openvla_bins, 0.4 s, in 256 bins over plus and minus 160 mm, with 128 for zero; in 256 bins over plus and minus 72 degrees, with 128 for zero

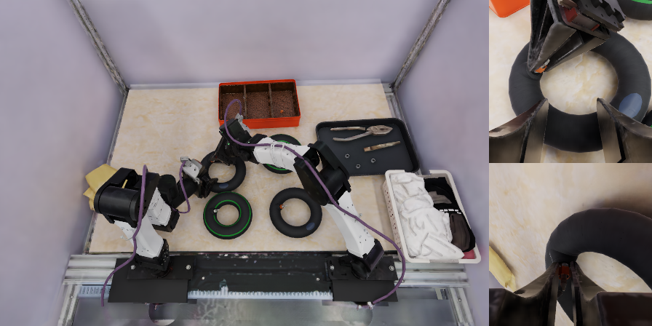R -110 -18 1078, -53 -1 85, 75 46 47, 12. L -123 43 1040, 64 -56 53, 76 56 -33, 50. Camera 979, -4 -48 -88

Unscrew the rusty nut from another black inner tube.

125 127 125 156 129 84 0 128 127 128 129 128 128 150
